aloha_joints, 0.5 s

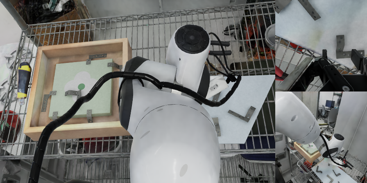R joints -34 59 23 -85 -14 149 -44, 730 -160 44, 20 14 -97, -55 84 1, 49. Camera 295 -207 866, 44 17 -88, 6 -98 -16
[-0.596, 1.025, 0.406, -1.477, -0.248, 2.599, -0.774, 0.56]

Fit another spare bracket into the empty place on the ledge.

[-0.607, 1.053, 0.424, -1.497, -0.264, 2.672, -0.826, 0.56]
